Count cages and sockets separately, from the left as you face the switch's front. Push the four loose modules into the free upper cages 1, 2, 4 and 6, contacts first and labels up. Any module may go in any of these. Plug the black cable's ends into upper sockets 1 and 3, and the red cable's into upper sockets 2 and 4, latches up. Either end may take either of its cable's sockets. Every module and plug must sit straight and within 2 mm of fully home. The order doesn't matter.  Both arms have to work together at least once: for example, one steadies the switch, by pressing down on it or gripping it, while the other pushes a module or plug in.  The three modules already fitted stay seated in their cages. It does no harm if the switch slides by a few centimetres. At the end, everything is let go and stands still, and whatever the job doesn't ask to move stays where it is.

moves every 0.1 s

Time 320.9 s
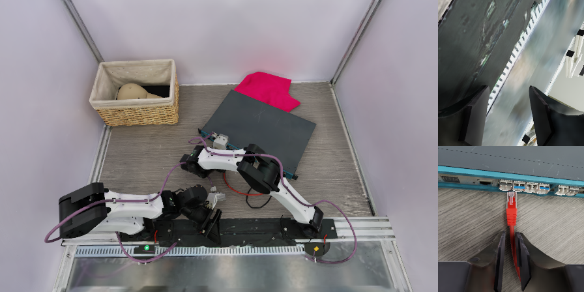C561 R504737371551553567585480451010 L493732287573560466548420463049

R504501496498500498494
R504501496
R504501497498500498494
R504501497499500498495
R503500497
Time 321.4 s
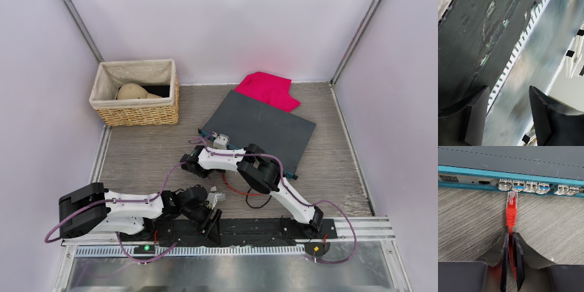C561 R504738371552553567585480451004 L493732287573560466548420463049

R503500497
R503500497
R503500497
R502501498
R502501498
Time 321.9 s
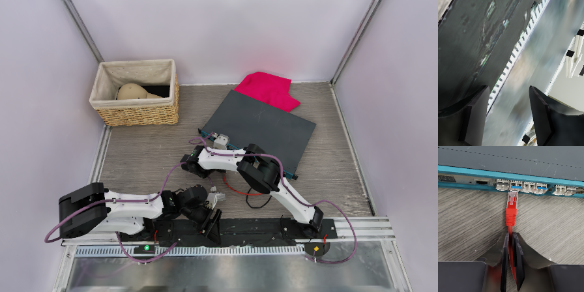C561 R504738371552553567584479451004 L493732287573560466548420463049

hold
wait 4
R498499495 L498489502
R496497491 L496478504
R506490492495505500497 L499467519506500494500
R515484495492511501497 L502464533512500490500
